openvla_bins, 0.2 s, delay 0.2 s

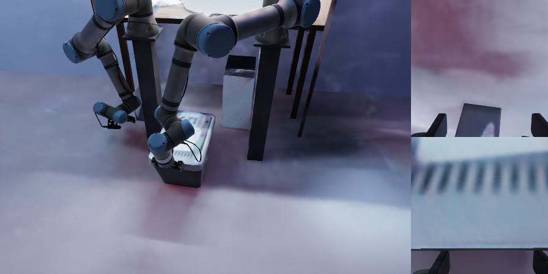R -166 153 1415, 9 41 91, 98 12 -15, 87. L -512 -103 1972, 31 23 92, -95 -3 32, 88. Camera 1230, 0 -78 -63

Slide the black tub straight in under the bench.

140 111 149 135 123 124 255 128 128 128 128 128 128 255
